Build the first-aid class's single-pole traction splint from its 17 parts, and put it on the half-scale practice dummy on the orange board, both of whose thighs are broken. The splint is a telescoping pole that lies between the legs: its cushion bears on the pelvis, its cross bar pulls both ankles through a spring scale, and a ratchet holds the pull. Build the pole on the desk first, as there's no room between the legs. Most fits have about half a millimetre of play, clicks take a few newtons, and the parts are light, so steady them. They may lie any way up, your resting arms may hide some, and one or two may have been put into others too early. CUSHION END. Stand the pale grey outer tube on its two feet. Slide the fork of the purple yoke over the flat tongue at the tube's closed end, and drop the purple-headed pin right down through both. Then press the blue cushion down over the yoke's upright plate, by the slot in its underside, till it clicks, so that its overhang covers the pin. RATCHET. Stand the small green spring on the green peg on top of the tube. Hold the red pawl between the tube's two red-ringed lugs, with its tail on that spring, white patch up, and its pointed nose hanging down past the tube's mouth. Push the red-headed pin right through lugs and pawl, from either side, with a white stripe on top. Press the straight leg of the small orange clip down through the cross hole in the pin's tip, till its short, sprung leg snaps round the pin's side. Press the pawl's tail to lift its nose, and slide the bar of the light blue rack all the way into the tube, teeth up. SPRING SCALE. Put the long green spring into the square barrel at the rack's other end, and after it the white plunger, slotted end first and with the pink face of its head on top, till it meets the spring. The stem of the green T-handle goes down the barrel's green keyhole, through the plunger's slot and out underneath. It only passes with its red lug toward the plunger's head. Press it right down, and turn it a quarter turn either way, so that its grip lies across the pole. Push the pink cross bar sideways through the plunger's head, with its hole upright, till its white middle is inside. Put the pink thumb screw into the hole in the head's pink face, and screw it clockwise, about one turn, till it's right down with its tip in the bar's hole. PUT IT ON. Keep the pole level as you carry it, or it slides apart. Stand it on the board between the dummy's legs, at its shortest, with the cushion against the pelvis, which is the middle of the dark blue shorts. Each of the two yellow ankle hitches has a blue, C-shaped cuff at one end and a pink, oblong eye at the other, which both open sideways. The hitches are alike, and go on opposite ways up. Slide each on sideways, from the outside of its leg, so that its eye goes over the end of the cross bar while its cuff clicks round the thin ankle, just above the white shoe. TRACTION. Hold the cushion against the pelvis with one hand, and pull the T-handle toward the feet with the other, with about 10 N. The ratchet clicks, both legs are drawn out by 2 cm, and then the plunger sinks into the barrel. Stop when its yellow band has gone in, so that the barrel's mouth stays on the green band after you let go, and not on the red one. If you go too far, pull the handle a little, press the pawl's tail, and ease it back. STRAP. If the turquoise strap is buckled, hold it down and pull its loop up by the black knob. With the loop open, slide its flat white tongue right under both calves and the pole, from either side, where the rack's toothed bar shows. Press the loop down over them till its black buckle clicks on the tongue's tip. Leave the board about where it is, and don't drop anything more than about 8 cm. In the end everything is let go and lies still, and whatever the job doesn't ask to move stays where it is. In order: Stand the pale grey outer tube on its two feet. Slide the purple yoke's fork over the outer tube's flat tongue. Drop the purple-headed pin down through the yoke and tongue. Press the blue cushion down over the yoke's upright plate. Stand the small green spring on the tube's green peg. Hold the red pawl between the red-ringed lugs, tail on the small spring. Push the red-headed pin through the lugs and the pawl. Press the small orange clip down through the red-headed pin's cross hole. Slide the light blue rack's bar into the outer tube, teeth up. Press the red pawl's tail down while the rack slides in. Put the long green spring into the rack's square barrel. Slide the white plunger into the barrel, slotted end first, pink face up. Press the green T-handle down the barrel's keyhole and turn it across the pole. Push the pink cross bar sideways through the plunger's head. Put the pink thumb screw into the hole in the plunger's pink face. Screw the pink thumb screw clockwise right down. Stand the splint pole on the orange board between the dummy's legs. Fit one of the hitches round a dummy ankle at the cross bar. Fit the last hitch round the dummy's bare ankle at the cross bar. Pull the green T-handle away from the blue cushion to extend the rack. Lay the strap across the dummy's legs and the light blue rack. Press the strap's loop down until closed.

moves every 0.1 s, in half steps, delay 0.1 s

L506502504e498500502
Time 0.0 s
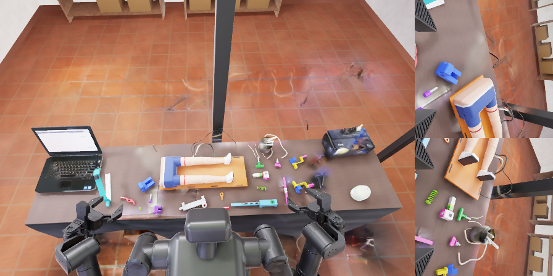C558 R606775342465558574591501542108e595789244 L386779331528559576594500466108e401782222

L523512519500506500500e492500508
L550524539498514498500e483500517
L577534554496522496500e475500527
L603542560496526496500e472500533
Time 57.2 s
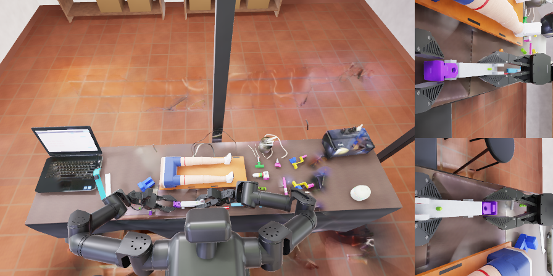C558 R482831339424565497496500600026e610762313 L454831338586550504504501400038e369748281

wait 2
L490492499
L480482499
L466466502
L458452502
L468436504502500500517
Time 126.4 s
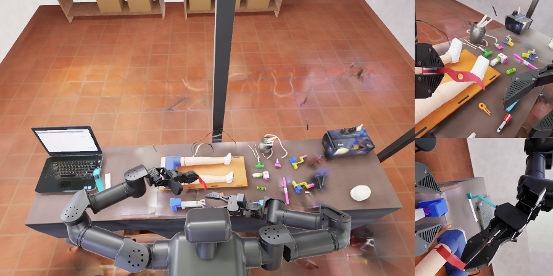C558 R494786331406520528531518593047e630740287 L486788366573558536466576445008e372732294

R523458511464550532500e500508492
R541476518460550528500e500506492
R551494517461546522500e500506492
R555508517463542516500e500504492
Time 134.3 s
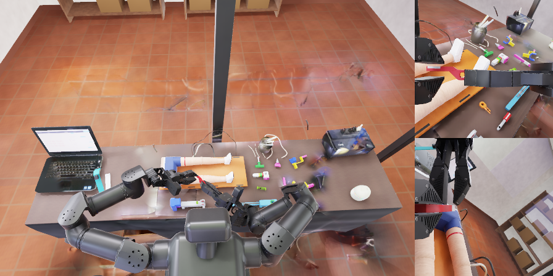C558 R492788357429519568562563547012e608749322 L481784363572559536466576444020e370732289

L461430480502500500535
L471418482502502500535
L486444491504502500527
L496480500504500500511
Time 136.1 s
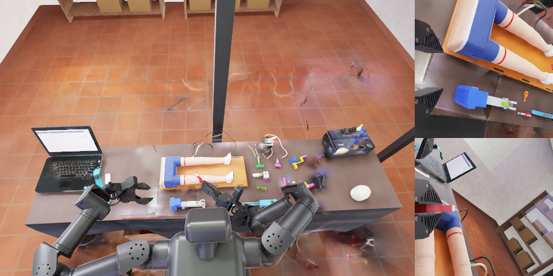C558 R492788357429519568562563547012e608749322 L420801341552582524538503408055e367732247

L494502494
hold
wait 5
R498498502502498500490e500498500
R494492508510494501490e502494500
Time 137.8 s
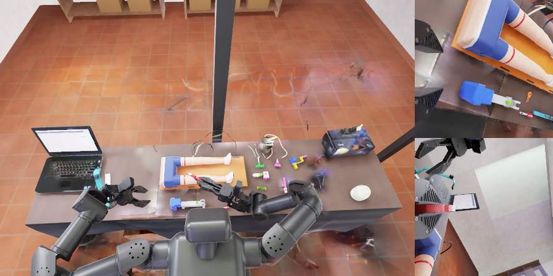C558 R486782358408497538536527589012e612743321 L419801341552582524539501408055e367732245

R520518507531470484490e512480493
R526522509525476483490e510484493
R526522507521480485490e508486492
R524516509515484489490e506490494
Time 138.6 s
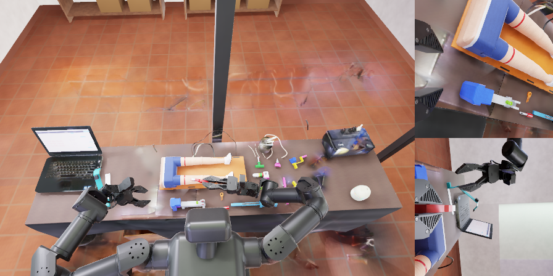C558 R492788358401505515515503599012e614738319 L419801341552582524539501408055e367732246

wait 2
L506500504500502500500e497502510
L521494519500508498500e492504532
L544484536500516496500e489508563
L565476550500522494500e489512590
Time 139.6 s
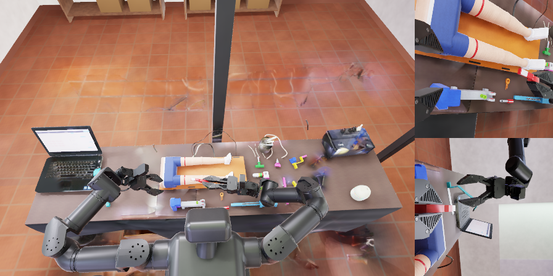C558 R492787358401505515515503599012e614738319 L445792355563578507513499401055e367735276

L624446537500532492500e535502624
L617448526500528494500e542498610
L603454516500524494500e543496592
L580464508500520496500e536496568
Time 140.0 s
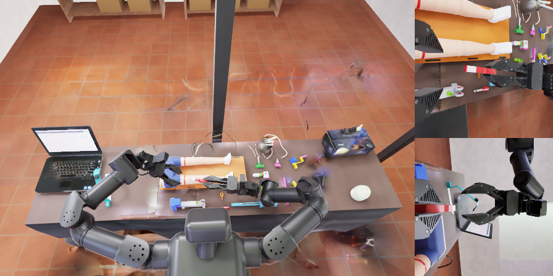C558 R492787358401505515515503599012e614738319 L469782360567574494492499400055e373735297

L546480503498512498500e524496541
L518490503e509498517
hold
hold
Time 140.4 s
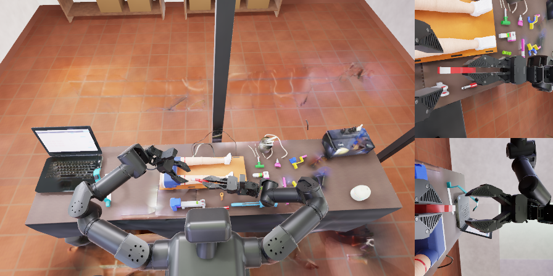C558 R492787358401505515515503599012e614738319 L475779361567573490487498401055e377734304

hold
hold
L504508498500500500470
L510512497500500500470
L512512497500500500477
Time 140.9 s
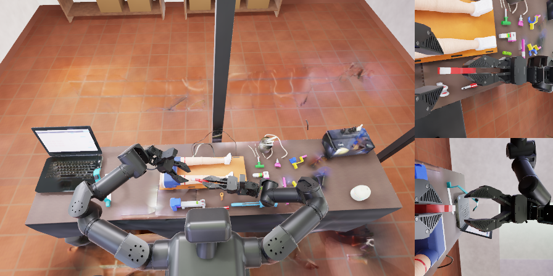C558 R492787358401505515515503599012e614738319 L475780361567573490487498401034e378735305

L510512495500500500491
L510512497
L510512497
L510510497
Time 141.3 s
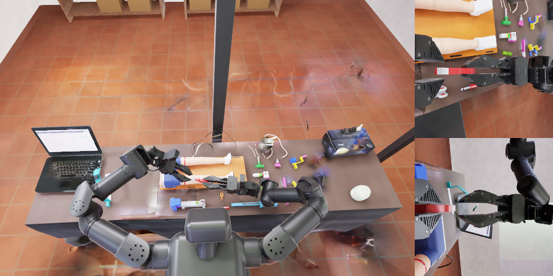C558 R492787358401505515515503599012e614738319 L477782361567573490487498401026e378735305

L508510496
L506508496
L506508496
L506508496
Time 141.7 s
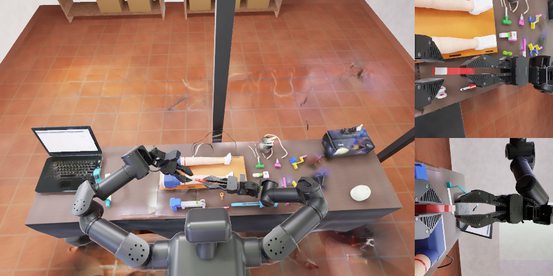C558 R492787358401505515515503599012e614738319 L478783361567573490487498401026e378736306

L506508496
L506506496
L506506496
L506506496
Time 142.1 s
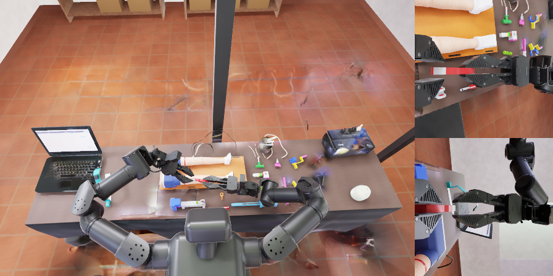C558 R492787358401505515515503599012e614738319 L479784360567573490487498401026e379736306

L506506498
L506506498
L504506498
L504506498
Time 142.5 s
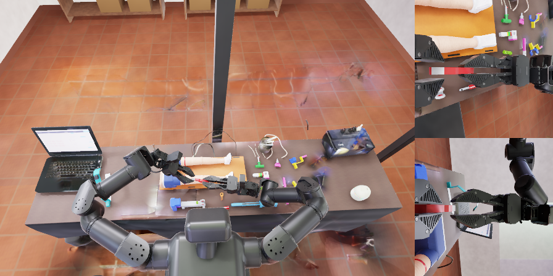C558 R492787358401505515515503599012e614738319 L480785360567573490487498401026e379737306

L504506498
L504506496
L504506496
L504504498
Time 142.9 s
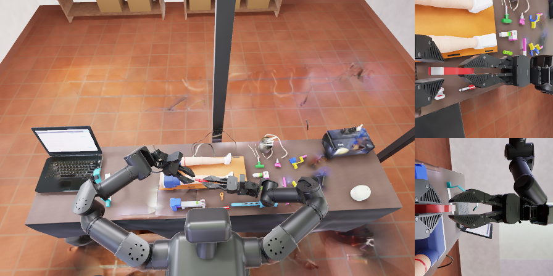C558 R492787358401505515515503599012e614738319 L480786360567573490487498401026e379737307

L504504498
L502504498500500500484
L502504498500500500484
L502502498500500500488
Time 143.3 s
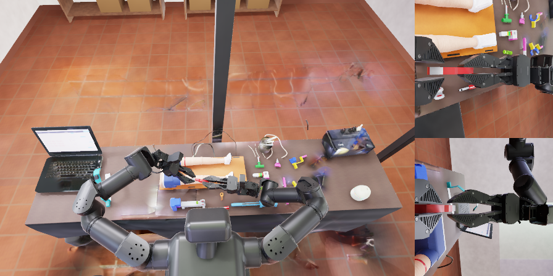C558 R492787358401505515515503599012e614738319 L481786360567573490487498401015e379737307

hold
hold
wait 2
L500500500500500500494
L500500500500500500494
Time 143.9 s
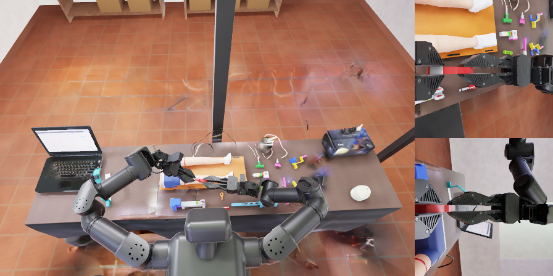C558 R492788358401505515515503599012e614738319 L481786360567573490487498401012e379737307

L500500500500500500494
hold
hold
hold
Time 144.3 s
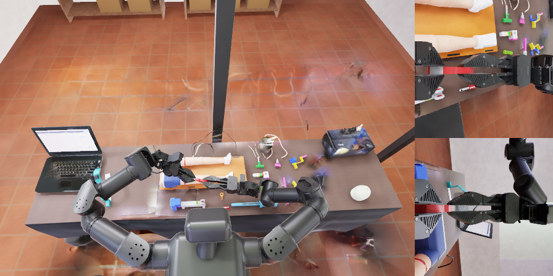C558 R492788358401505515515503599012e614738319 L481786360567573490487498401012e379737307

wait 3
R498498500500500500514
R498498500500500500514
R500500500500500500512
R500502500500500500505
hold
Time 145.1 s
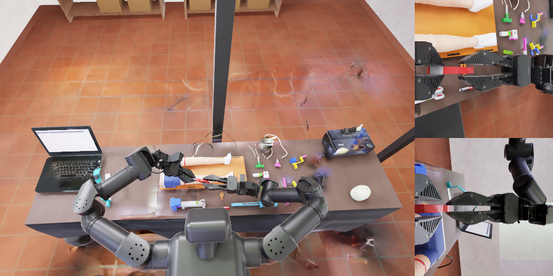C558 R492787358401505515515503599024e615738318 L481787360567573490487498401012e379737307

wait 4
R510488499
R522476497
R538462496
R548452497
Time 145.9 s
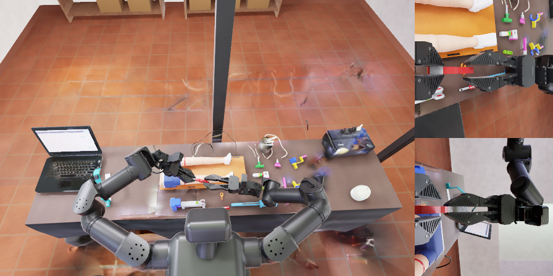C558 R496784357401505514514503599024e618736314 L481786360567573490487498401012e379737307

R542434500500502500531
R534422500500502502531
R516446499502500502524
R506480502502502502509
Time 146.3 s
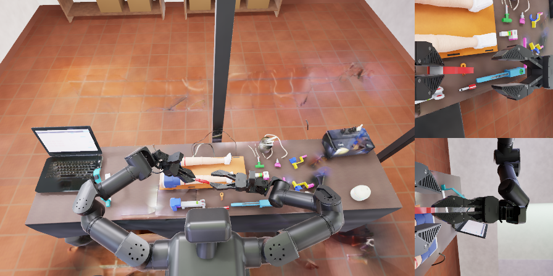C558 R502772357401505515515503599053e625732304 L481786360567573490487498401012e379737307

hold
hold
hold
hold
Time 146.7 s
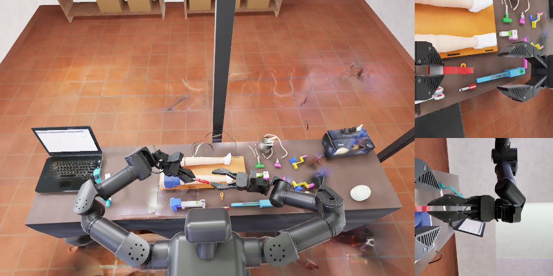C558 R502772357401505515515503599054e625731303 L481786360567573490487498401012e379738306

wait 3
L502514492500498502490e498504496
L510548472500490506490e493518486
L513588443499484510490e486534471
L511610414499482512490e480540461
L503608402499482516490e480538457
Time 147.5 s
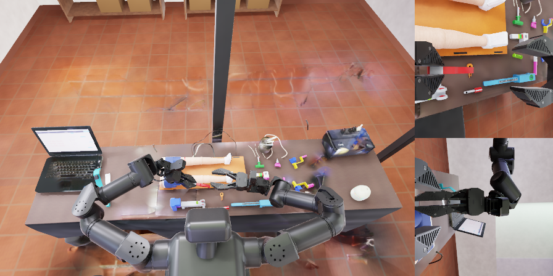C558 R502772357401505515515503599054e626731303 L482801353563578500499500400012e377742302

L497586408501488516490e486530463
L500552434501494510490e489520473
L500522468e495508488
L501504488
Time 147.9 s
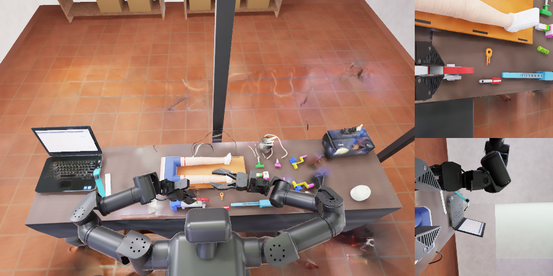C558 R502772357401505515515503599054e626731303 L482813340556582504506501400012e375746297

hold
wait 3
R498500504498500498500e500498500
R487504511494502494500e495492510
R473508523491506489500e489486521
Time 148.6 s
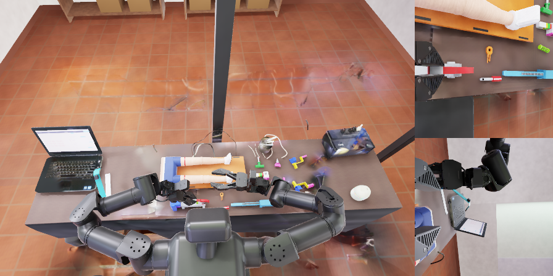C558 R502772358402507516516505599054e625730304 L482813340556582504506501400012e375746297

R459516526489506485500e482478535
R451524525485506479500e476472543
R447532519486506471500e471462547
R450540507486506465500e465454548
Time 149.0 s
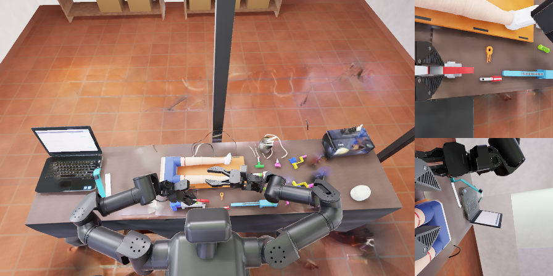C558 R493779364405524521524513596054e621725311 L482813340556582504506501400012e375746297

R456550494486506459500e459448548
R471558478489504451500e455442546
R490562465493500448500e452438541
R512562459497498444500e450436535
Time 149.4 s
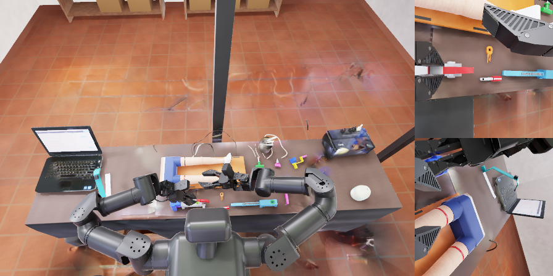C558 R489794361420557521534512593054e613715319 L482813340556582504506501400012e375746297

R535560454501496442500e450436527
R551548453505492444500e451436521
R562540459507492446500e453440515
R568528468509492452500e457448510
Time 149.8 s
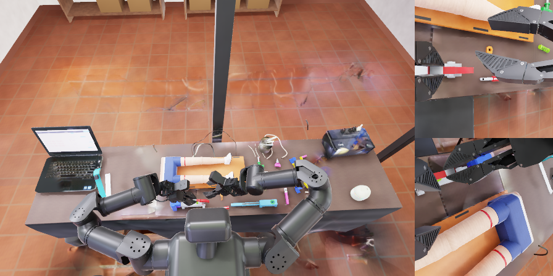C558 R500806352449584521534497594054e604704324 L482813340556582504506501400012e375746297

R562516473510492460500e466456504
R551508483508494470500e474466503
R529502490505494482500e482480501
R510498499502498492500e492492502
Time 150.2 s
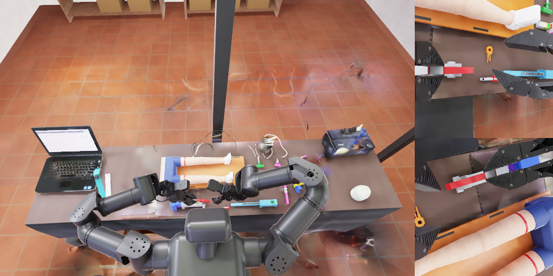C558 R510809348467592524528486595054e598697325 L482813340556582504506501400012e375746297

hold
hold
hold
hold
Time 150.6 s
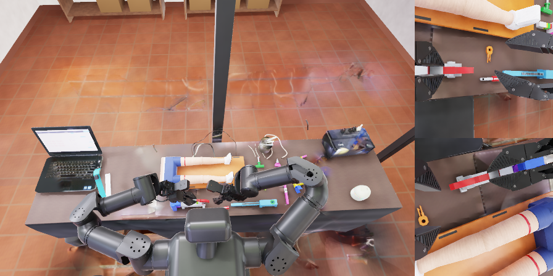C558 R510809348468592524528485595054e596697326 L482813340556582504506501400012e375746297

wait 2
R513516491500496492500e494504508
R544548468501490474500e473516527
R571576442504478456500e449530547
R578580424505468450500e433542556
R564562429504464456500e435546551
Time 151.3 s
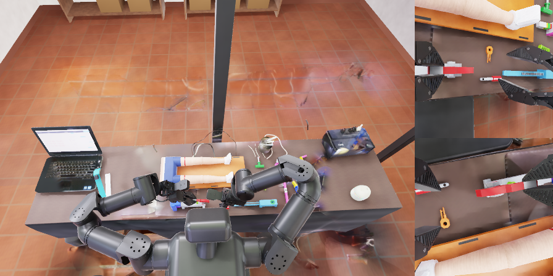C558 R523821340491596526510475596054e590700332 L482813340556582504506501400012e375746297

R539536450504472472500e454536534
R511514475501486490500e481516515
R501504490
hold
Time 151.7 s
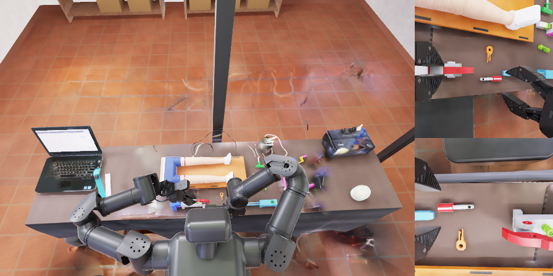C558 R528826334500596527495473596054e583705337 L482813340556582504506501400012e375746297

hold
hold
R500510502496498500474
R500520504494496500474
R502524508496498500479
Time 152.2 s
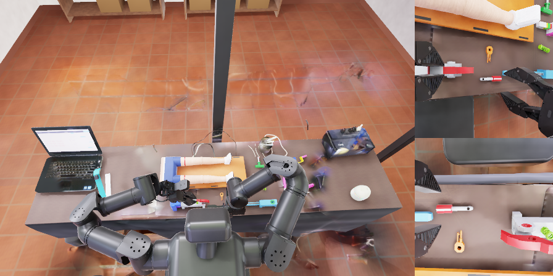C558 R528827334499597525493475597036e583706338 L482813340556582504506501400012e375746297

R504524504498502498492
R504518502
R502518502
R502518504
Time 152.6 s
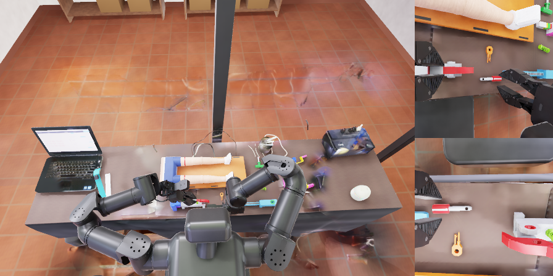C558 R528831335500597524493476597029e582709339 L482813340556582504506501400012e375746297

R502518504
R500514502
R500512502
R502510504
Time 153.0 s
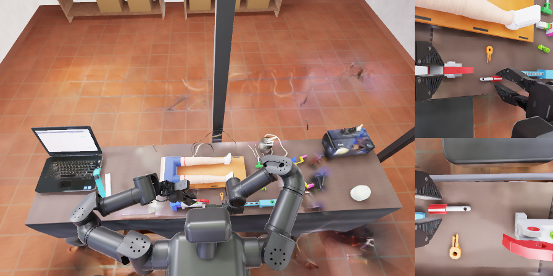C558 R528834335500597524493476597029e582711339 L482813340556582504506501400012e375746297

R502508502
R502506500
R502504502500500500484
R502502502500500500484
